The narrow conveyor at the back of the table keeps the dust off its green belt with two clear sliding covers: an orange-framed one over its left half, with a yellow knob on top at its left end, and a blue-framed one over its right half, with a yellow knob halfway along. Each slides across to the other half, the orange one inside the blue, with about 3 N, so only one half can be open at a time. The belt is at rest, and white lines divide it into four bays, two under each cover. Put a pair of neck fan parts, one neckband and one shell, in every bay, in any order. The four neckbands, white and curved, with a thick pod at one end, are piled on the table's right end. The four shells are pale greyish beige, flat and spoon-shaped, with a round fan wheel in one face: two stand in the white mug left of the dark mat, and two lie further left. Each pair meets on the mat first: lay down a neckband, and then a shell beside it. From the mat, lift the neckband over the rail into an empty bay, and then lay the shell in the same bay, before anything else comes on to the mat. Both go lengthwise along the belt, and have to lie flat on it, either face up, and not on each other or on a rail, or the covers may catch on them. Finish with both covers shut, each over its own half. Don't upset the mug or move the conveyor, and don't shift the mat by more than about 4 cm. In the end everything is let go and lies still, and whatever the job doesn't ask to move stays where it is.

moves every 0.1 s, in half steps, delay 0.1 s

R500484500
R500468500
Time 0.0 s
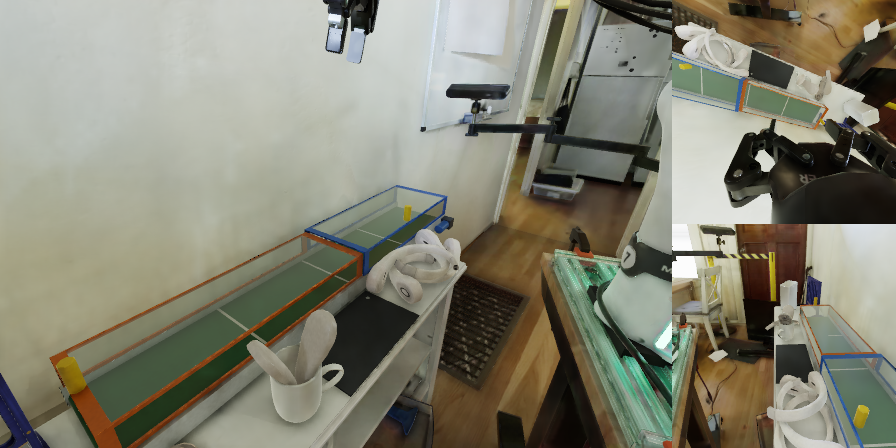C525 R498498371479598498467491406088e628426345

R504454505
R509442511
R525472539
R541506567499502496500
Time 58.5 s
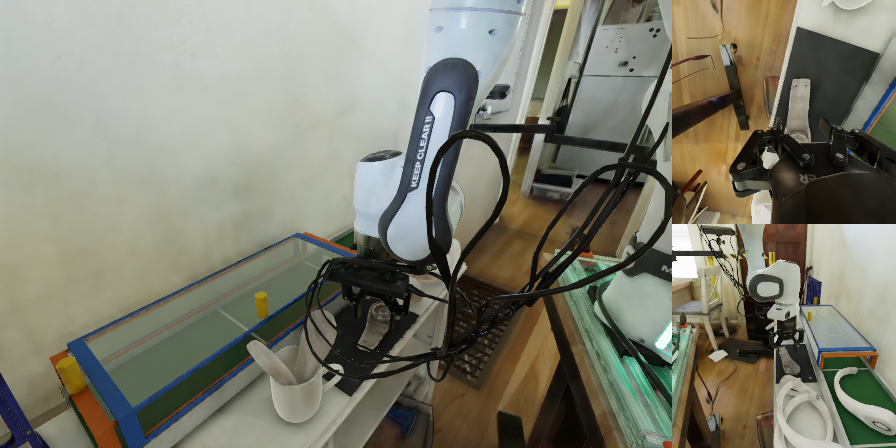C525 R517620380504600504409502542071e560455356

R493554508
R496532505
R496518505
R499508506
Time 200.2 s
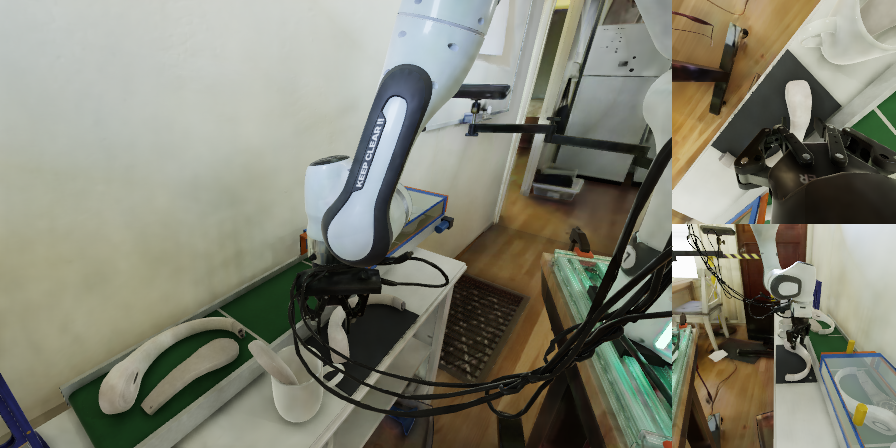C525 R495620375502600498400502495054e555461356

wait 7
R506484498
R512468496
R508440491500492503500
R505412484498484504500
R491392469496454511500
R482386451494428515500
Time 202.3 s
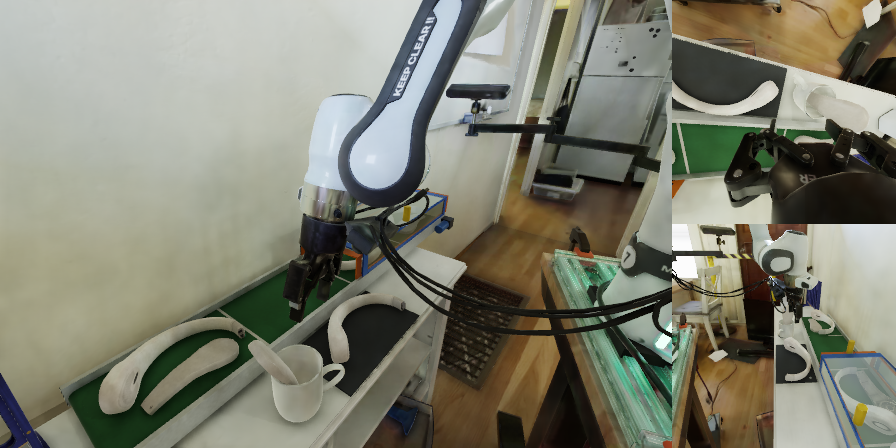C525 R484593357479596483464476410088e571446367

R491442442523386543500
R488442441524388545500
R482442443524400542500
R476444445525408539500
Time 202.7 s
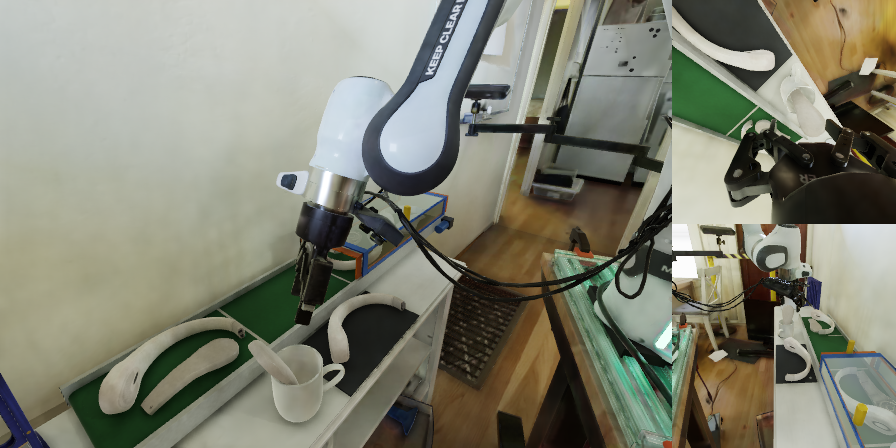C525 R480584347469592477524484404088e576444372

R474464452520432530500
R476482455515450523500
R481514469508470514500
R484536479506484508500
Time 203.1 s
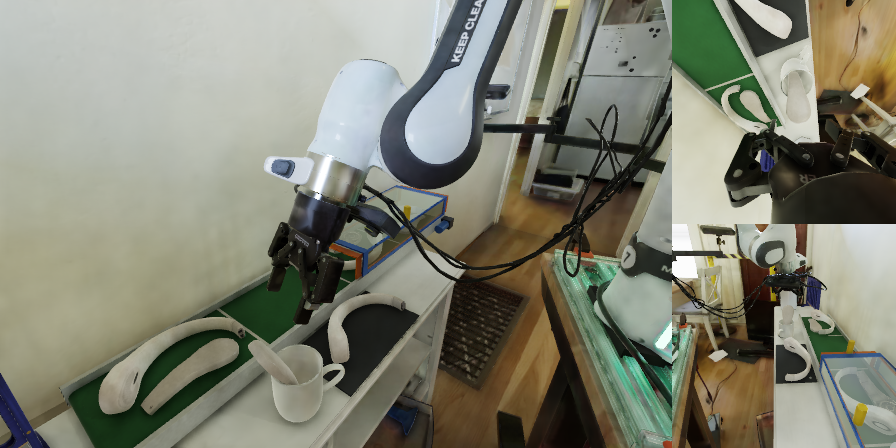C525 R476578340463589474556499417088e577444374

R487536487502490503500
R488528491502494503500
R486514495
R487506500
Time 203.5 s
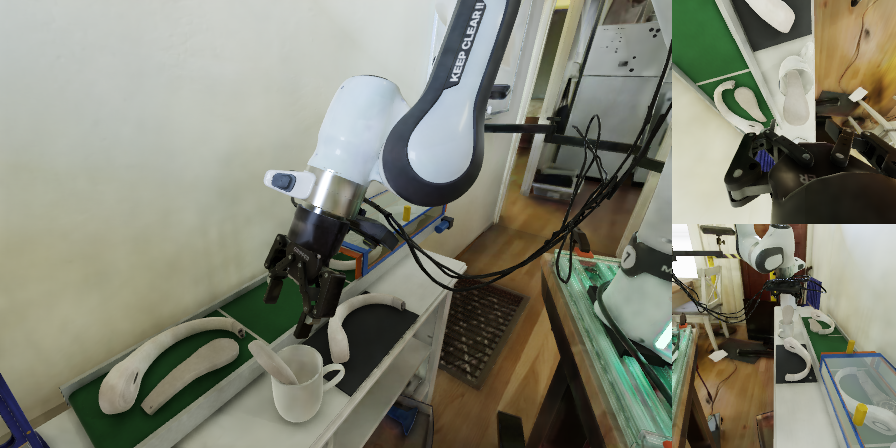C525 R475582338462588472559500419088e574447375

R490504500
R492504499
R494504499
R496502498
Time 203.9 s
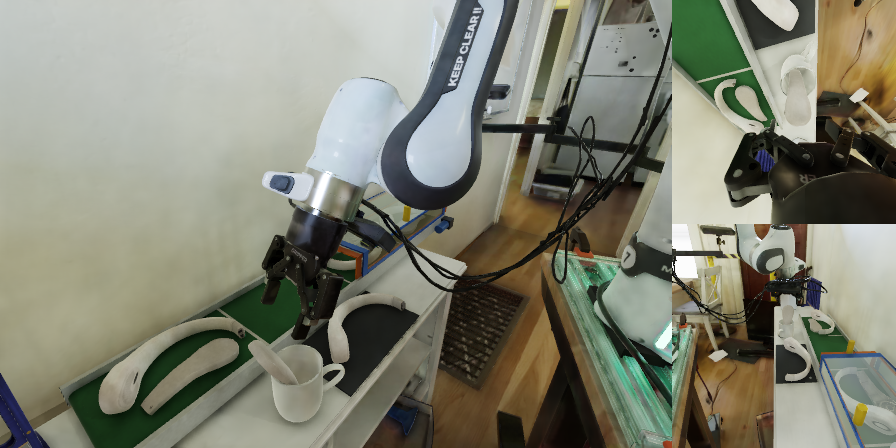C525 R474582338462588473560502420088e573447375

hold
hold
hold
hold
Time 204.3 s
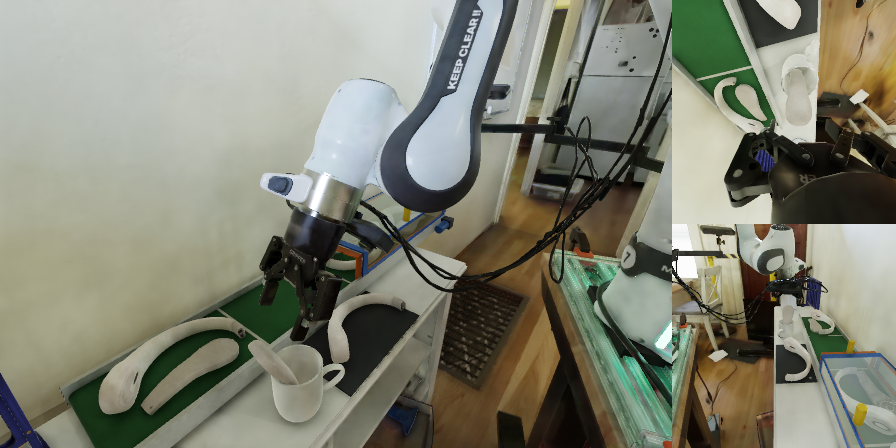C525 R474583338462588473561502421088e573448375

hold
R486520488500502503500
R469540476501502504500
R461560469
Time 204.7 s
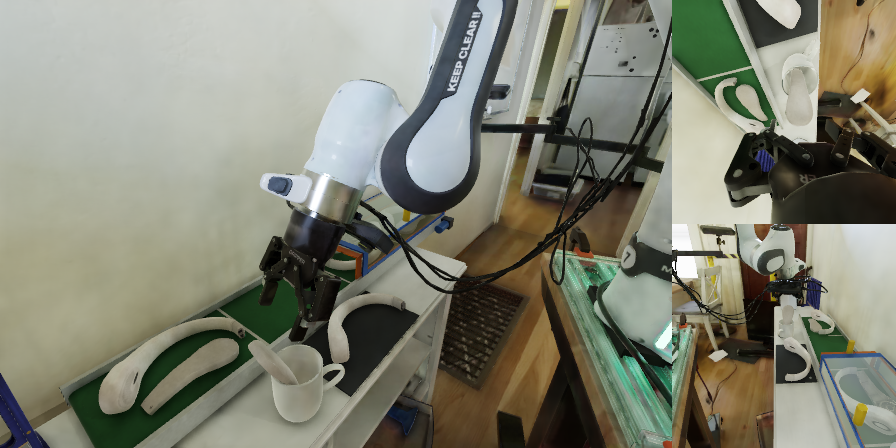C525 R473583338461588474560503420088e571449374

R459572466
R464566472
R468558484
R480538493
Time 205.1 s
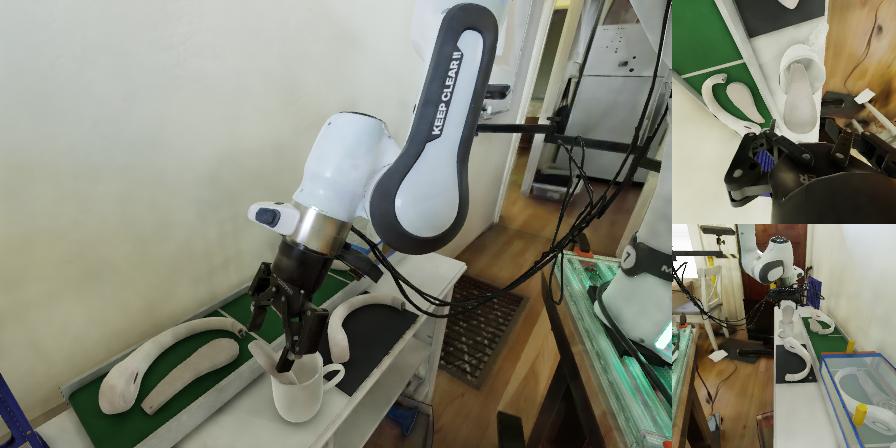C525 R469593333460588474560504420088e563455371

R489522499
R496508501
R498502501
R501498502
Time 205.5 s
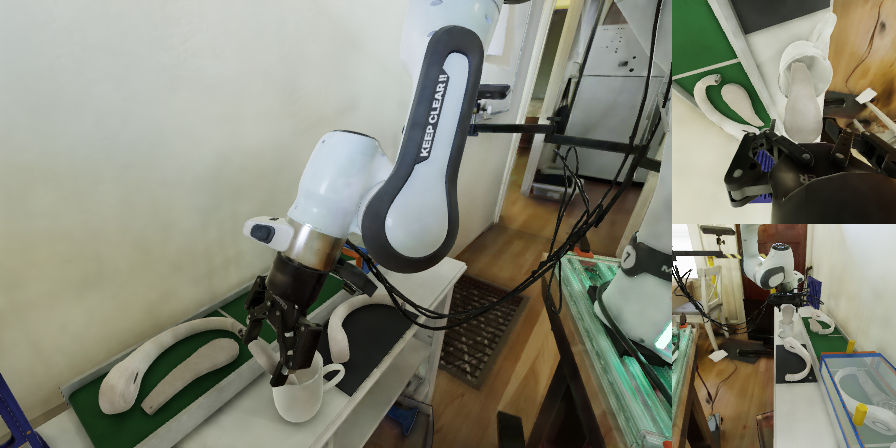C525 R467597332460588474560503420088e560459370

hold
R503500500501502502460
R503500500501502502460
R512502499500502500460
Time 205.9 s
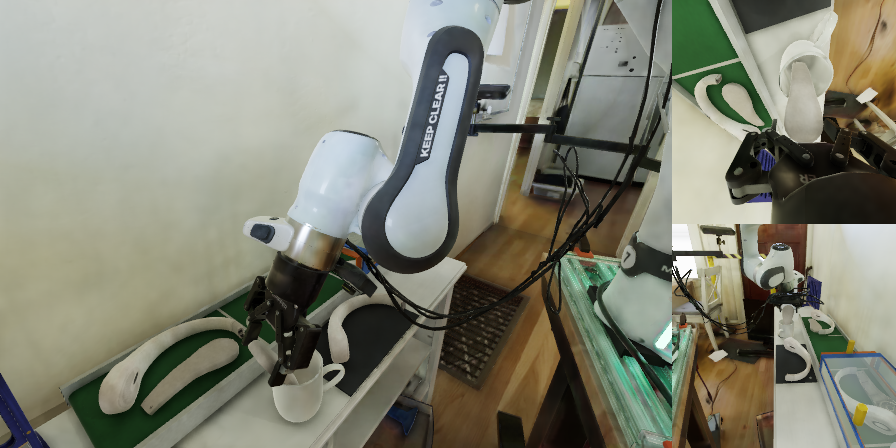C525 R467596332459588474560504420079e560459370

R519502498500500500460
R520500500499502498460
R520500500499500498460
R518482501499500498460
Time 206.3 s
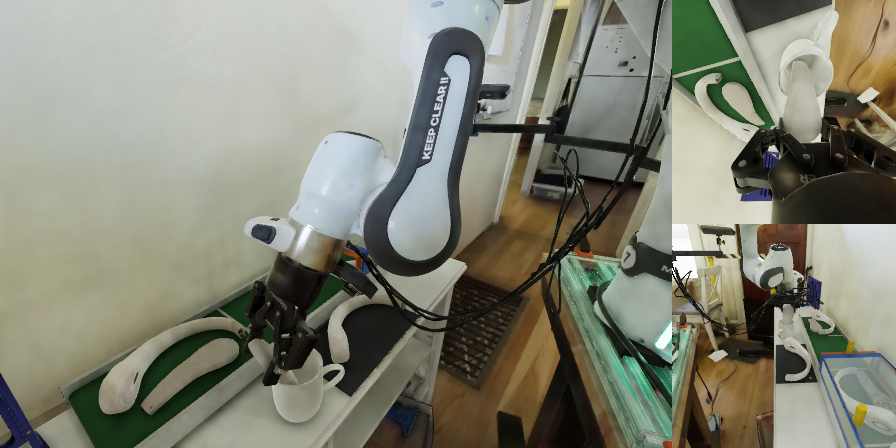C525 R467596332459587474560504420063e560459370

R518466501
R516426498
R514390499
R516360501
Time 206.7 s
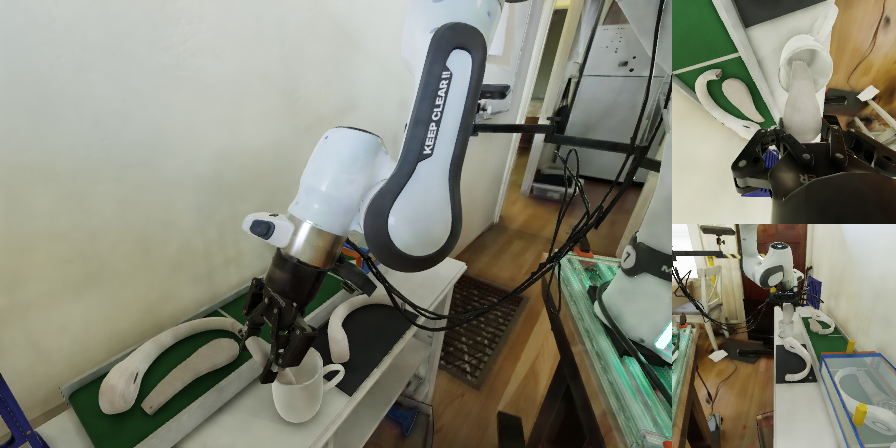C525 R466593330457586473560504420063e562457370

R521346504502500493490
R524368509504502492490
R527396509506502491490
R530440510504502492490
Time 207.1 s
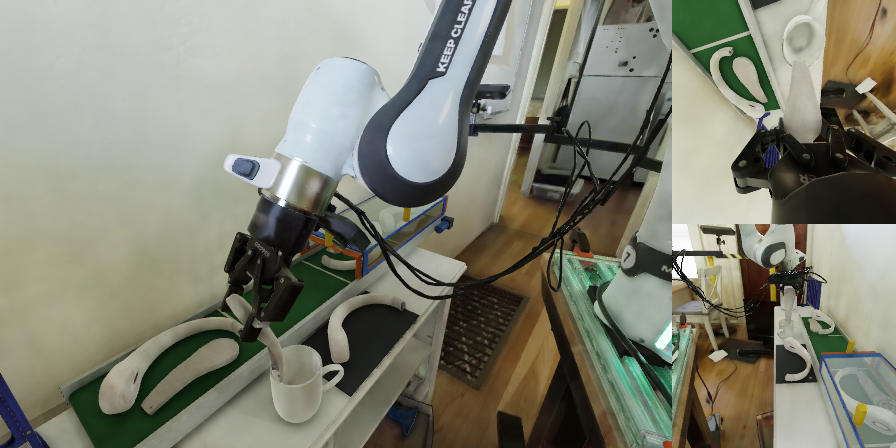C525 R462573329456585472559505420063e571447370

R533472507503500490490
R533492507501500492490
R532500508501500492490
R529498508500500493490
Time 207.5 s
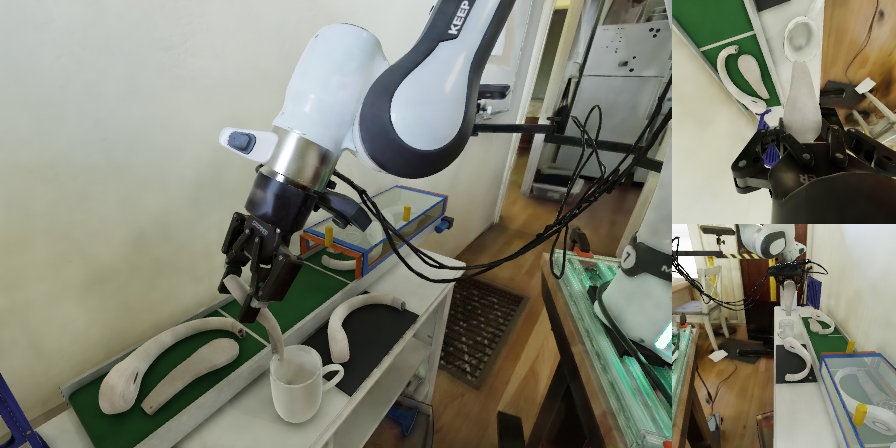C525 R463568330457586474559505420063e575443368

R526496505501500494490
R522494506
R516494505
R511494504
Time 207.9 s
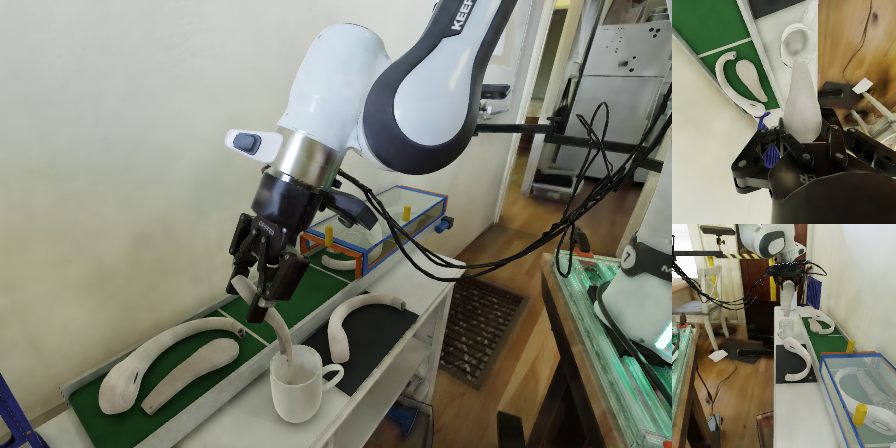C525 R465568330458587473559503419063e576443368

R504496502
hold
hold
R497502500
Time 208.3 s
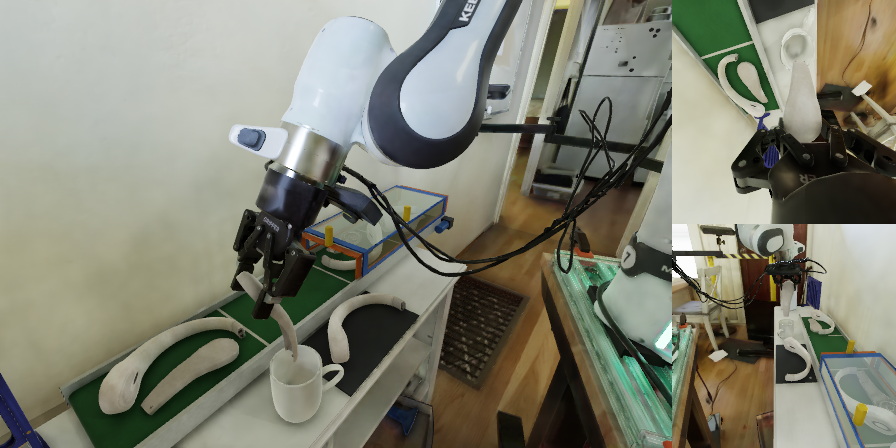C525 R467567330459587474559504420063e578441367

R497502500
R497502500
R497502500
R496502498
R496502498
R496502498
R506484505497502500490
R520464513496506498490
R543468540486524491490
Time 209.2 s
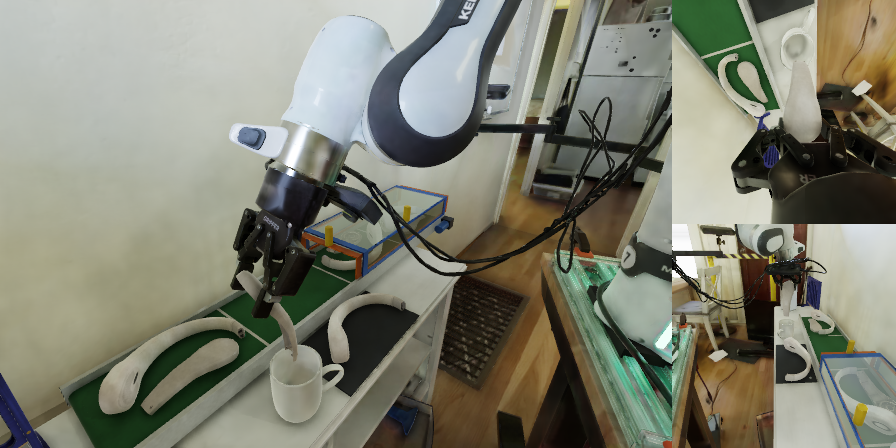C525 R467565330459587473559503419063e580440369

R567478567476540485490
R587504587469558479490
R597528594462568474490
R597546587456576468490
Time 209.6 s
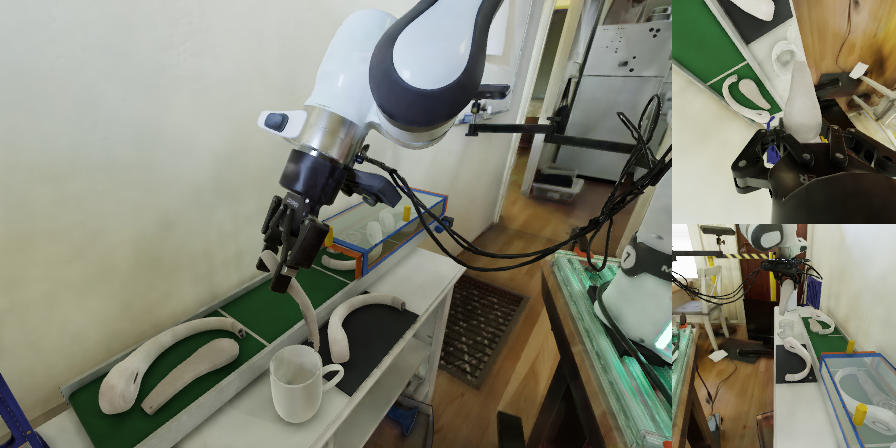C525 R475563339459586470540487409063e587438374

R593552575450584465490
R580554562445588464490
R571552554442592464490
R563552553441592462490
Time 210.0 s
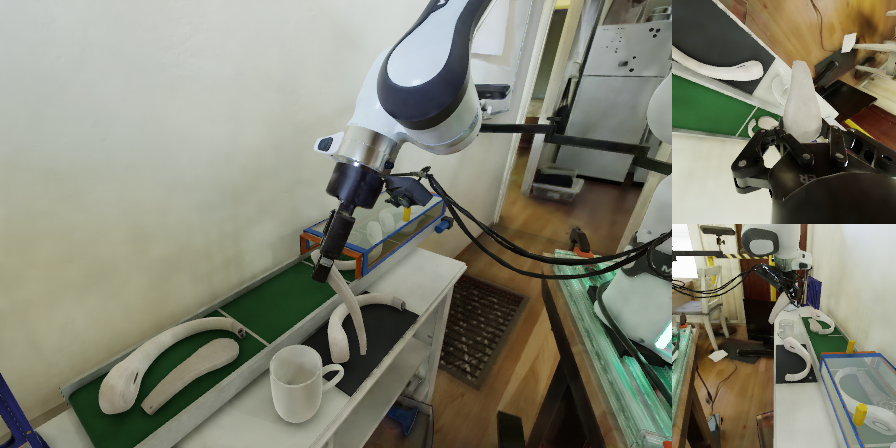C525 R490572353461586466497462408063e594439383

R560550552440594461490
R557550555440594458490
R557550555439592456490
R558552559439592453490
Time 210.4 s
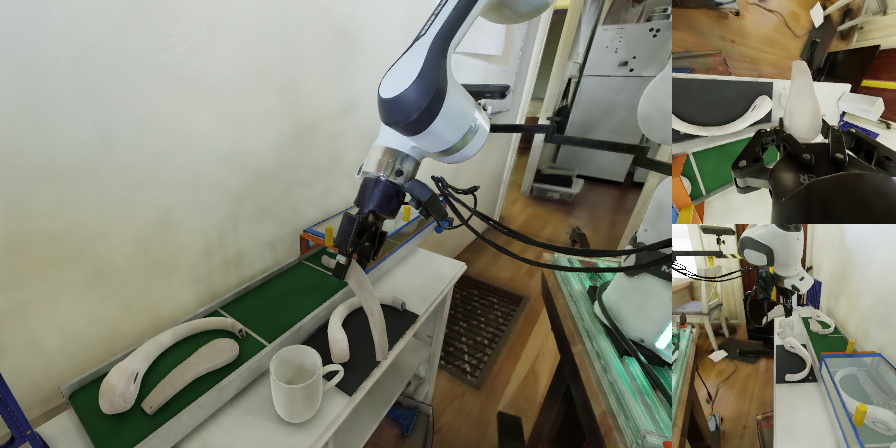C525 R501580362461583460449444435063e598443393

R557554562440590451490
R557558565440588448490
R554562567441588447490
R551568569444586447490
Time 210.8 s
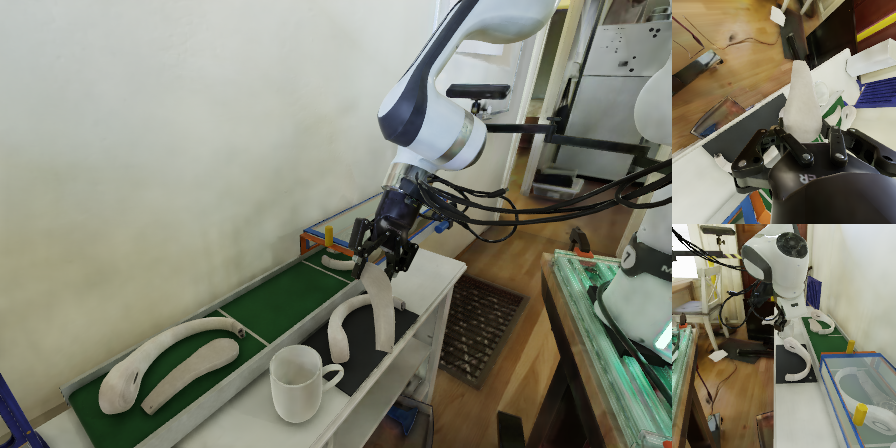C525 R512589372462580453416449482063e602446399

R549576568444582447490
R546594560447576447490
R544610557448572449490
R528620544461554459490
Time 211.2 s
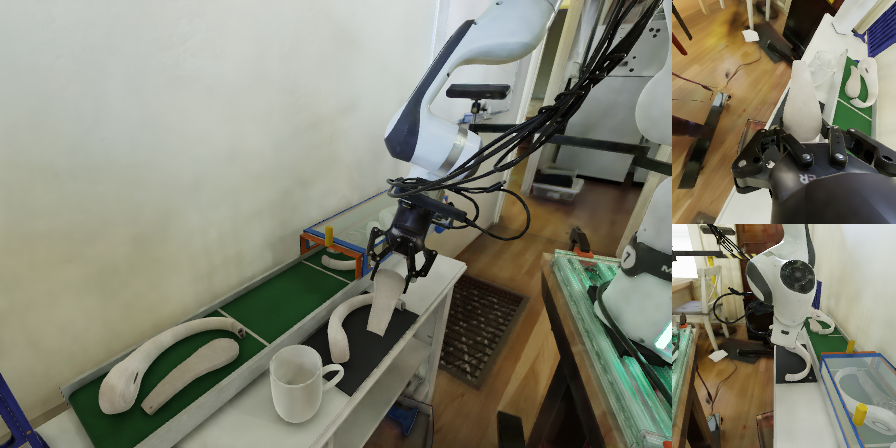C525 R523600383462577448408473529063e602451404

R516628533473538471490
R501614517481522482490
R493602508489512489490
R492584503494506492490
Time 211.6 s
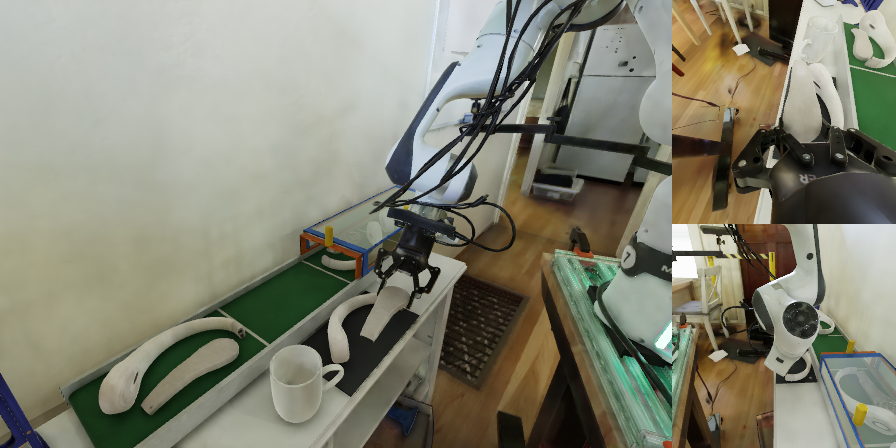C525 R527615388461574445413490548063e600463413

R494574502498502491490
R498556501501500492490
R503542500502500493490
R504530499502498493490
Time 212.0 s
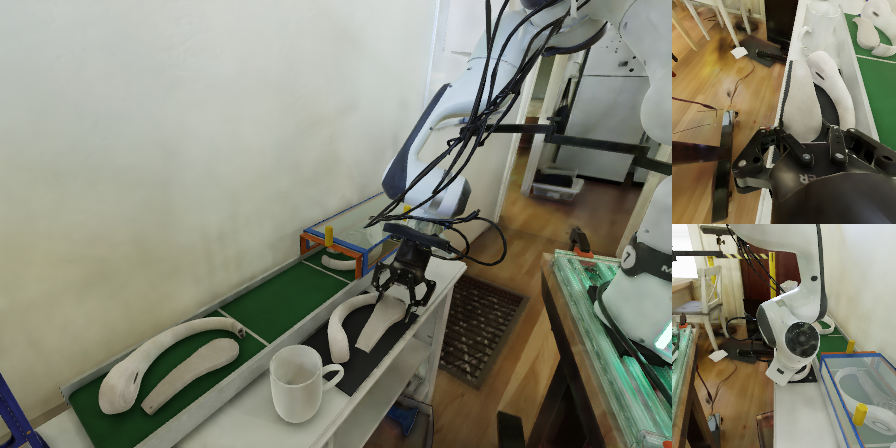C525 R526622388460572444414492551063e598470418

R507524500504498495490
R507522500504498495490
R507522500505498494490
R509522498504498495514
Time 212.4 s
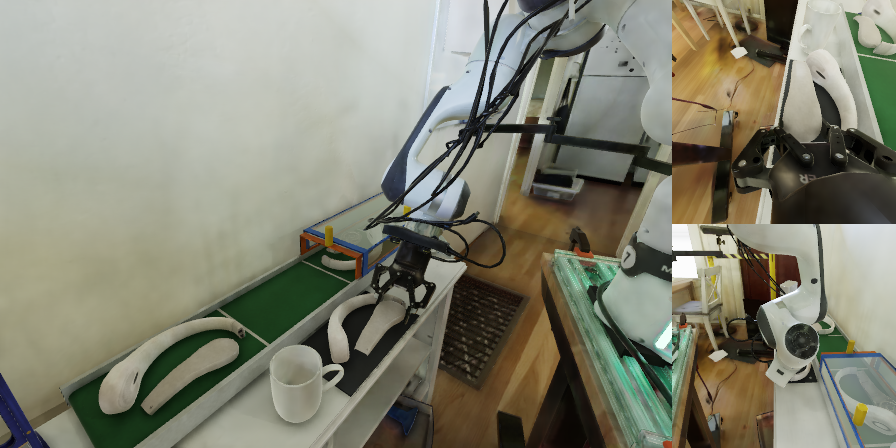C525 R525623388460572444414492551063e598472418

R509522498504498495514
R509520498504498495514
R509520498504498495508
R508518497502498493500
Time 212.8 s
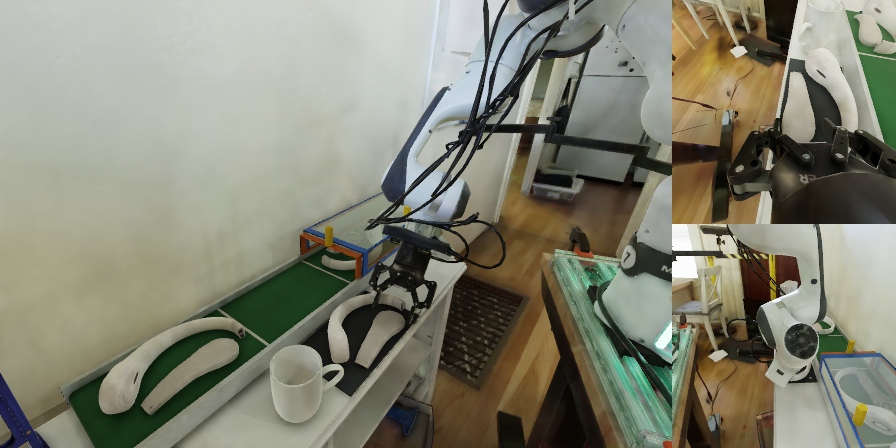C525 R526623388460573444414492551077e598472418

R506514498
R503510500
R500504503
R496500505
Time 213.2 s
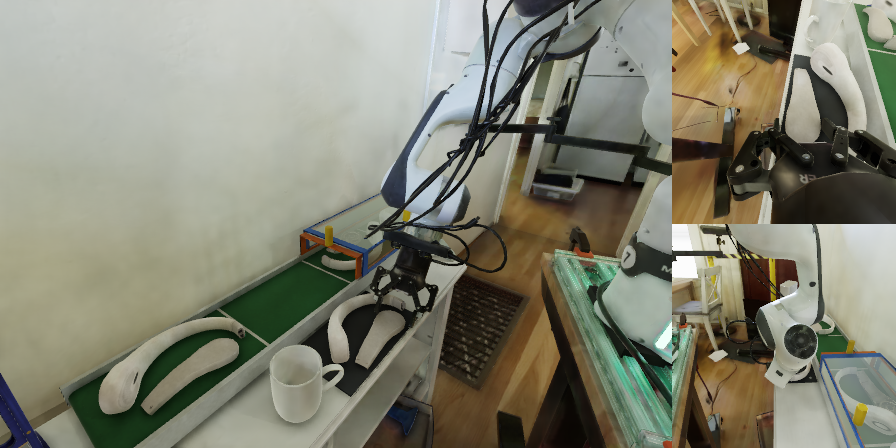C525 R527625387463574444413493549078e597473418

R498498504
hold
hold
hold
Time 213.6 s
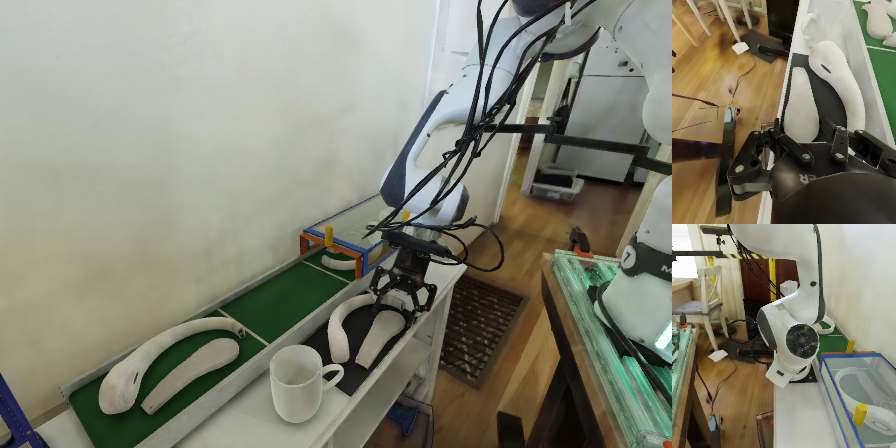C525 R526626388463575445414494550078e596472418

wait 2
R506484498
R512468496
R513444500501498502500
R512420506503498500500
R484404499519488498500
R457396493536480495500
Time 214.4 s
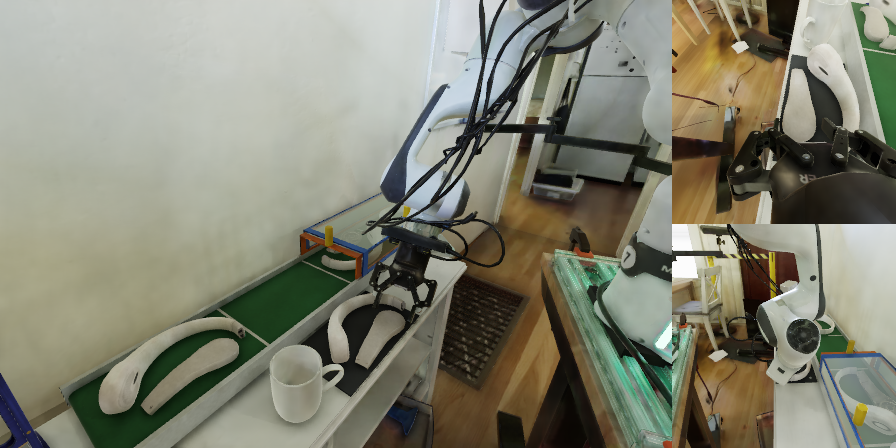C525 R526622389463576446413493549078e595469415

R434404473556466487476
R426418459570458479476
R446440459557466482480
R455450464554468481490
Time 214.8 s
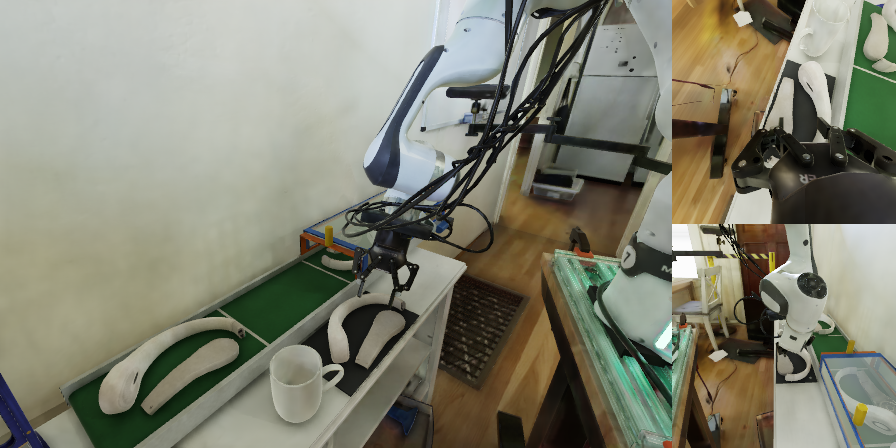C525 R515611386474588460407487533058e586456401

R476460485542476486500
R482468499543474484500
R481470502537476486500
R461468489539474482500
